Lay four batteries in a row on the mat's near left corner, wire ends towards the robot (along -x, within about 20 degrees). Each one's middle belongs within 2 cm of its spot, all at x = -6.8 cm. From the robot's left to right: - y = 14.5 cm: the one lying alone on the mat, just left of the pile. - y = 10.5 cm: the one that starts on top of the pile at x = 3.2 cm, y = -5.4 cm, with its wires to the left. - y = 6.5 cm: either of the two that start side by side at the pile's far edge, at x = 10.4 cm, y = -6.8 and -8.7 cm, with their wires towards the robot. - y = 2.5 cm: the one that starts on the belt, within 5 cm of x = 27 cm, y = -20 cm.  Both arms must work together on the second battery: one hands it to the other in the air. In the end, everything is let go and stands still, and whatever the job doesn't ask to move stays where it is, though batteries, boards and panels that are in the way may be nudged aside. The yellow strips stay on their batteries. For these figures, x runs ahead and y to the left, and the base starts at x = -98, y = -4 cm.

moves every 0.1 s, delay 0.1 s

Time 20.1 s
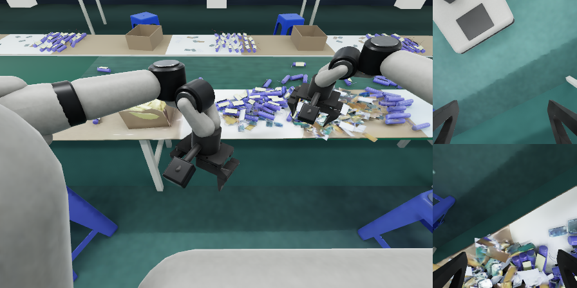C546 R571601378507599510415500553089e602539293 L492600322491599485413500549089e428535292

B519502501
B519502501
B519502500
B519502500
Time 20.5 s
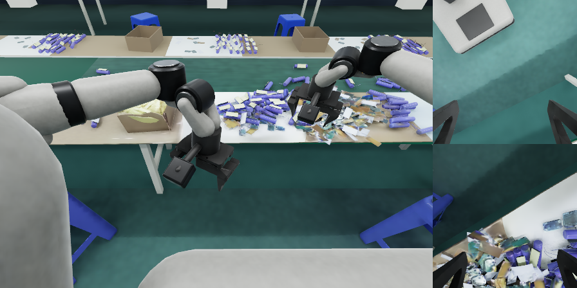C546 R571601378507599510415500553089e602539293 L492600322491599485413500549089e428535293

B519501501
B519501501
B520501500
B520502500
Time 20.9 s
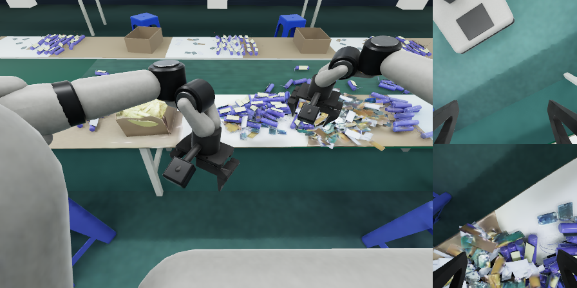C546 R571601378507599510415500553089e602539293 L492600322491599485413500549089e428535293

B520502501
B520502501
B519502501
B519502500
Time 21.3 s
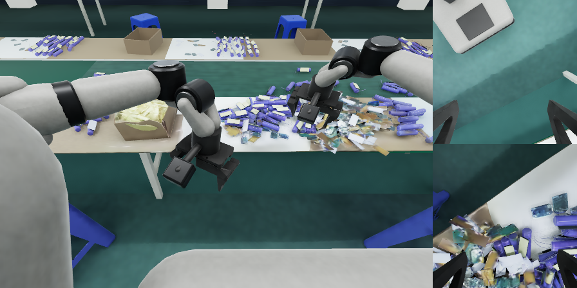C546 R571601378507599510415500553089e602539293 L492600322491599485413500549089e428535293

B519502500
B519502501
B519502501
B519502500
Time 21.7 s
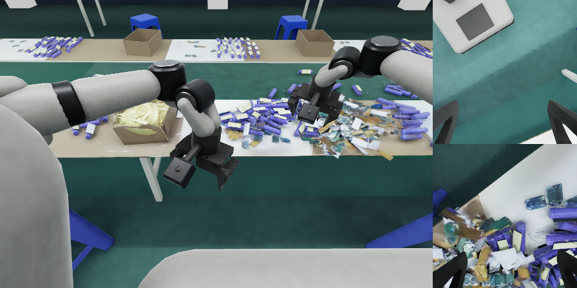C546 R571601378507599510415500553089e602539293 L492600322491599485413500549089e428535293

B520502500
B520502501
B520501501
B520501501
